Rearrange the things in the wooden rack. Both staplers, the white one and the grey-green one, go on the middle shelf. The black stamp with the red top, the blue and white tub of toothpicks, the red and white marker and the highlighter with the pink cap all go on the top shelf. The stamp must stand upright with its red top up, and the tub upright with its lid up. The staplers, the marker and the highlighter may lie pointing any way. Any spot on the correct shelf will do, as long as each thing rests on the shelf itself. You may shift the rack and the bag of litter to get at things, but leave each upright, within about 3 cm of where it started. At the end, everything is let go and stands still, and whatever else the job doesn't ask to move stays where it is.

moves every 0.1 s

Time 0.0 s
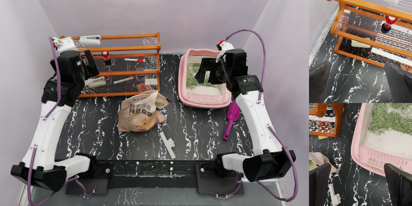C560 R556671382473558577596523516087 L422653378470538587594494534087

L508489516511503499479
L515478531522505499479
L522481540532510501484
L527480542539515504500
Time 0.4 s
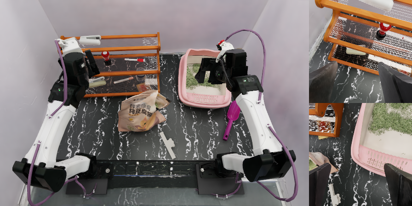C560 R556671382473558577596523516087 L425657385473529592595492530066

L525495547542517507500
L523501552544517510500
L520501555546515510500
L518503557547513511500
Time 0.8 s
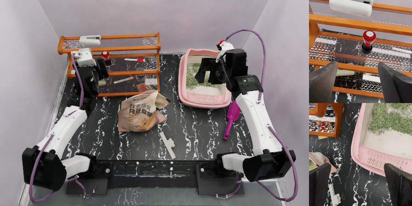C560 R556671382473558577596523516087 L431667395484508598598492516066

L513510557539510510500
L509514555532508508500
L507514544522505507500
L504513531513503505500
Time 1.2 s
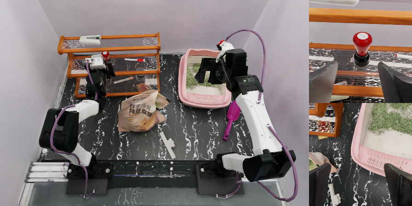C560 R556671382473558577596523516087 L434687414491493599600498508066

L503489511511502502500
L501470503513501501500
L501472502511501500500
L501478501508501501500
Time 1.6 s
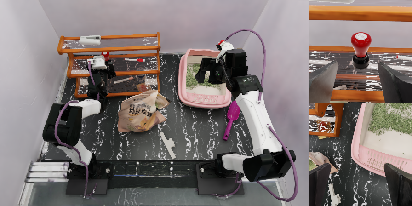C560 R556671382473558577596523516087 L434686415492488599600498508066

L501481502507501501500
L501482502506501501500
L501484501505501500500
L501487501504501500500
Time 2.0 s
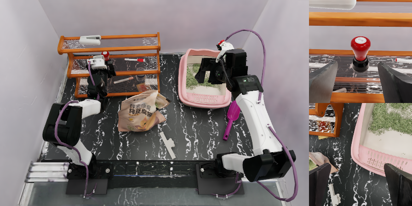C560 R556671382473558577596523516087 L435684415493486599600499507066

L501489502503501500500
L500490502
L499492501
L499496500
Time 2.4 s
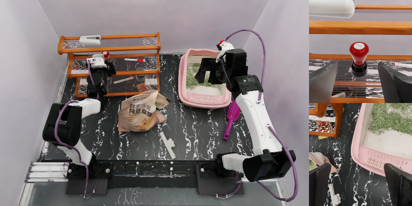C560 R556671382473558577596523516087 L435682416494483598600499506066

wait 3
L500500509502501500500
L501499520505501500500
L501505532505502500500
L501518541503502501500
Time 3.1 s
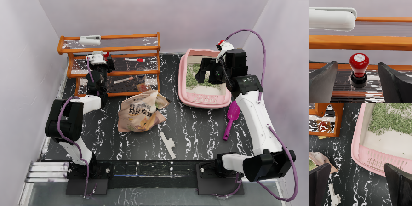C560 R556671382473558577596523516087 L435680421494477597600498506066

L501527535498501502500
L500525527497500502500
L500516519
L500510516
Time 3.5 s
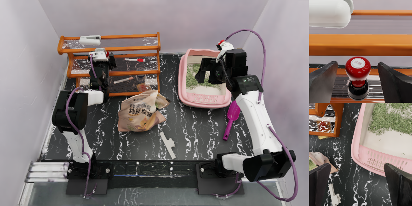C560 R556671382473558577596523516087 L435684430494478597600499506066

L500511512498500500494
L500515508497500500494
L501517505497500500487
L501517504497500500487
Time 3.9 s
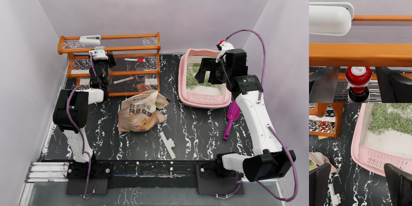C560 R556671382473558577596523516087 L434683431494477597600499506055

L501517504497500500487
L501515503497500500487
L501513503497500500487
L501508502498500500487
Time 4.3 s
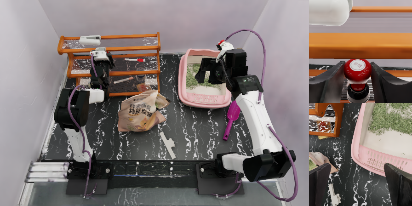C560 R556671382473558577596523516087 L434686432494478597600499506040

L501505501499500500487
L501504500499500500494
L500504500499500500494
L500505500498500500494
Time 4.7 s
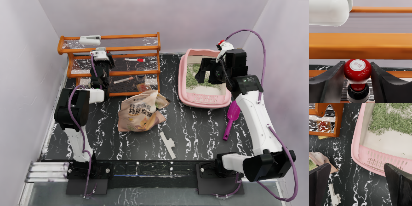C560 R556671382473558577596523516087 L434686432494478597600499506040

L500504500498500500504
L501504500
L500504500
L500504500
L500504500
L500504500
L500504500
L500504500
L500504500
L500504500
L500504500
L500504500
L500495497
L500486495500500500500
L500486495
L500487495
L499487496
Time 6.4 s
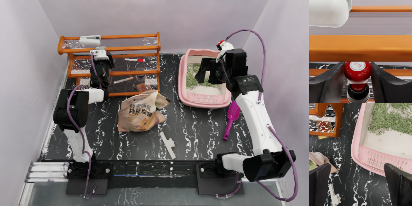C560 R556671382473558577596523516087 L434686432494481598600500506040

L499487496503500499500
L499487496503500499500
L500487496503500499500
L500487496503500499500
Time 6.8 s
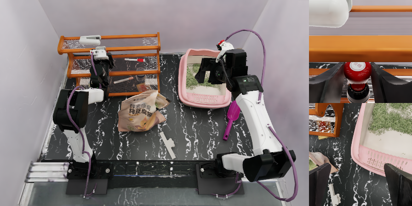C560 R556671382473558577596523516087 L434686432494482598600500506040

L499487497504500499500
L499487497504500499500
L499488497505500499500
L500488497505500499500
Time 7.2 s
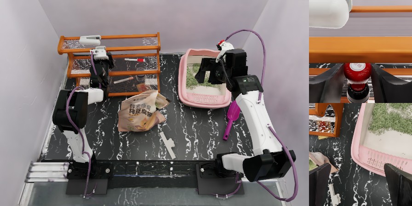C560 R556671382473558577596523516087 L434685431494482598600500506040

L500489498505500499500
L500490498504500499500
L500493499503500500500
L500495499
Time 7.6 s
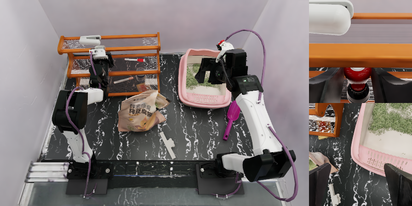C560 R556671382473558577596523516087 L434683431494479598600499506040

L499498499
hold
hold
hold
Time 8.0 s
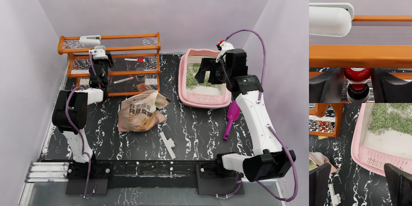C560 R556671382473558577596523516087 L434683431494478597600499506040

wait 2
L502504489497498500500
L503506478494496500500
L504504462492494499500
L505501453492493499500
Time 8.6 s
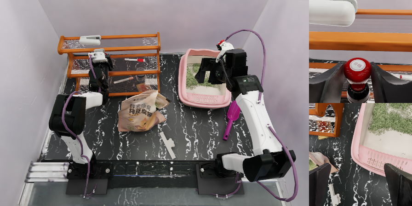C560 R556671382473558577596523516087 L435682423491482598600499509040

L508501448492493498500
L509506447491493497500
L512499460489493500500
L515489473487493502500
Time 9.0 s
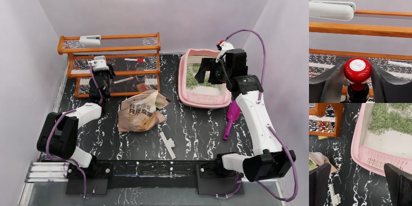C560 R556671382473558577596523516087 L439676407487484598599496512040

L521472490488491506500
L526459502489489509500
L536448515493488510500
L542449523494488509500
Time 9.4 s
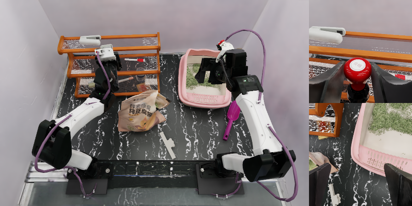C560 R556671382473558577596523516087 L450656405482483597598497517040

L543463536496490507500
L542477545496492506500
L531494560497493505500
L524501570498495504500
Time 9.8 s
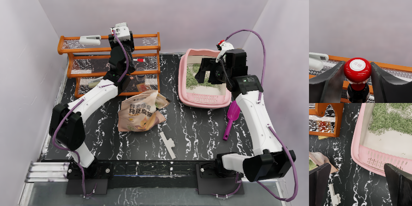C560 R556671382473558577596523516087 L463643418477478595597496523040

L518510567500497503500
L514519559501499502500
L507531541498500503500
L505533527498501503500
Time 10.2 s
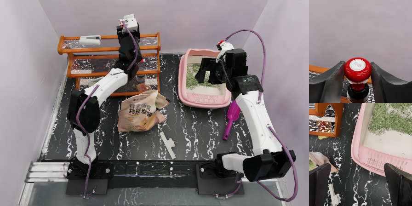C560 R556671382473558577596523516087 L466647432474478594597497526040

L504520512
L503509504500501501500
L503510504499501502524
L503511505498501503524
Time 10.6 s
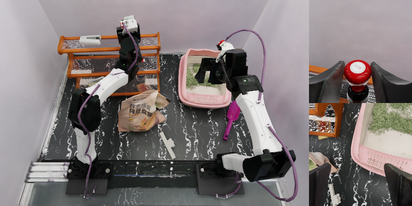C560 R556671382473558577596523516087 L466648433474476594596495526053

L503511505498501503520
L503512505497501503500
L503514505496501503500
L504515505496501504500
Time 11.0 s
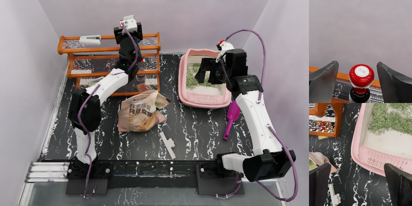C560 R556671382473558577596523516087 L466647433474475593596494526063

L503515505496501504500
L503514505496501503500
L503512505496501503500
L502510505497500502500
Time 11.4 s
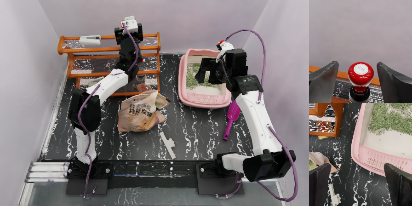C560 R556671382473558577596523516087 L467649433475476594597497525063

L501510504497500502500
L501507504
L500504502
hold
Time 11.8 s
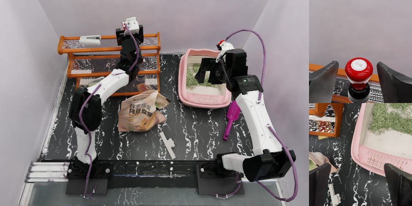C560 R556671382473558577596523516087 L467652434476479595597499525063

L499497500
L499496500
L499496500
L500496500
L500496499
L500496499
L500496499
L500496499
L500496499
L504488485503500498500
L508480471504500496500
L518484463503510499523
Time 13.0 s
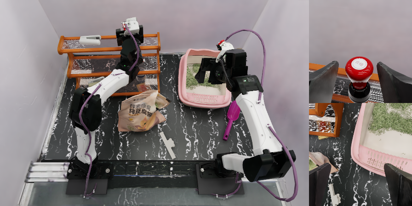C560 R556671382473558577596523516087 L468652433476479595597500525066

L525487457501520501523
L518492459497534503517
L508498466494544504500
L492505471490550505500
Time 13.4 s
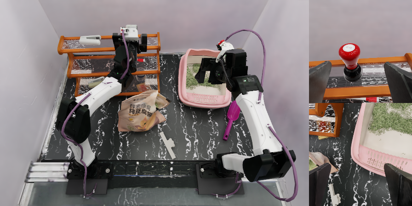C560 R556671382473558577596523516087 L471650423504481598600505497086

L477511476488552505500
L472517485487555506500
L476522489485558506500
L478523489485561505500
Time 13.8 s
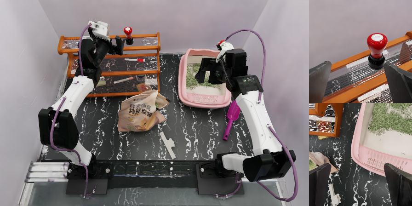C560 R556671382473558577596523516087 L452651424543491590590509458086

L477514487487563503500
L473507490489556501500
L469505493491548501500
L473504500494531500500
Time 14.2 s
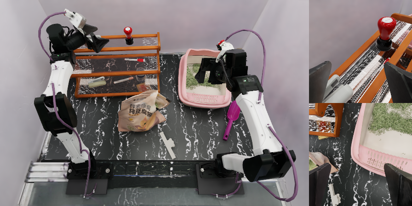C560 R556671382473558577596523516087 L437652429577498564564508423086

L478503506497517500500
L491503502497509499500
L500500499497505499500
L504500496496503499500
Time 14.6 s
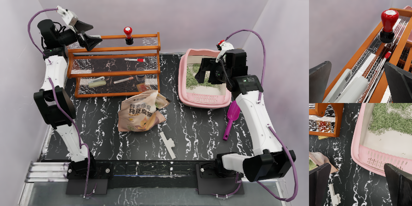C560 R556671382473558577596523516087 L432652431583498556556509418086

L504500496496502499500
L504500497497501499500
L503501498497501499500
L502501499
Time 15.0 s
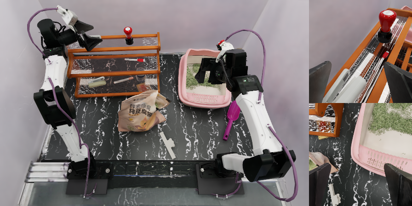C560 R556671382473558577596523516087 L432652431583499555555507417086

hold
hold
hold
hold
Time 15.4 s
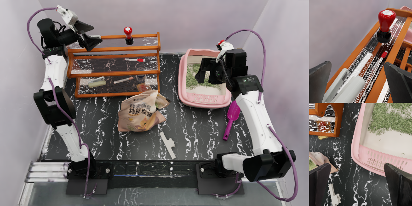C560 R556671382473558577596523516087 L432652431584499555555506417086

hold
hold
L496505496497507499500
L491510491494514499500
L478520493491519497500
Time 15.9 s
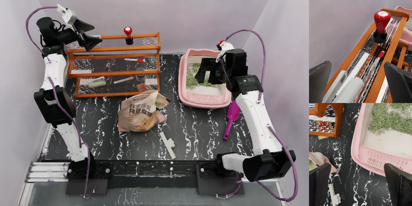C560 R556671382473558577596523516087 L433651430586499551551506414086

L466531495486521495500
L463532501490515497500
L468528505493510498500
L488509504502505502500
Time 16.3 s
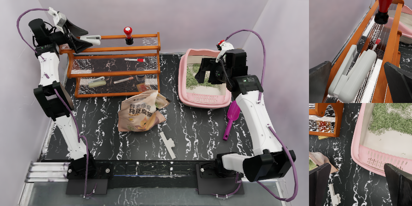C560 R556671382473558577596523516087 L420661433592500539539496408086

L502489503512503506500
L511490501512502506500
L514501502507501504500
L511512498500501501490
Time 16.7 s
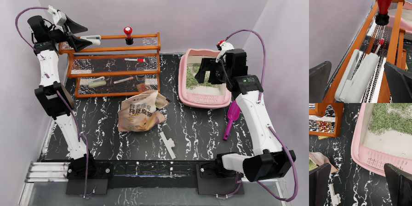C560 R556671382473558577596523516087 L422658433593500537537507407085

L506513494496500499490
L500512491495500499481
L498509487495499499481
L497504489497499499481
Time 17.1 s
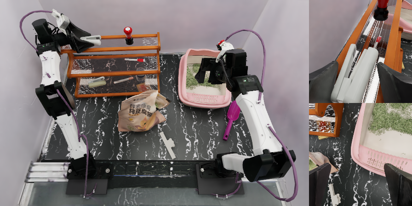C560 R556671382473558577596523516087 L423663433593501536536501407061

L496503491499500499481
L496499492500500500481
L496498492501500500481
L496498495500498500481
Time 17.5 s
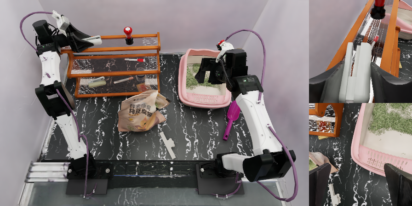C560 R556671382473558577596523516087 L423664432594500535535500406039

L496498495500498500481
L497498495500498500481
L496498495500498501490
L497498496500498500490
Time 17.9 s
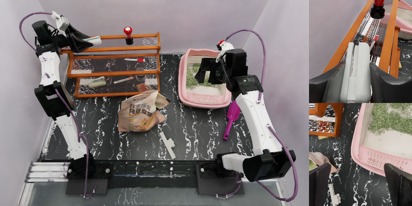C560 R556671382473558577596523516087 L422664431594500535535500406037

L497498498500499500490
L499498499
L499498499
L499498498
L499499499
